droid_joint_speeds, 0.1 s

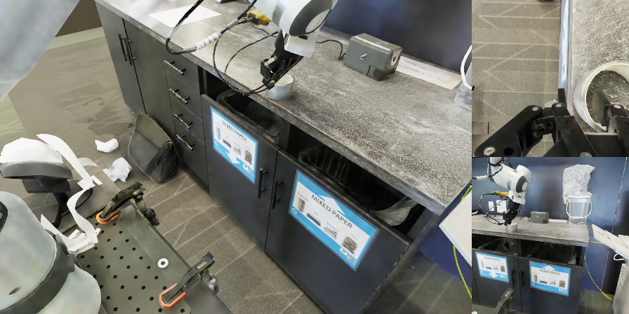R joints -21 47 37 -95 -3 139 99, 683 199 65, 2 42 -91, 100 -3 0, 35. Camera 86 -315 480, 49 55 -68, 74 -67 0

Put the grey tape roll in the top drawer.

[0.04, 0.09, -0.04, 0.03, -0.01, 0.06, -0.01, 0.61]
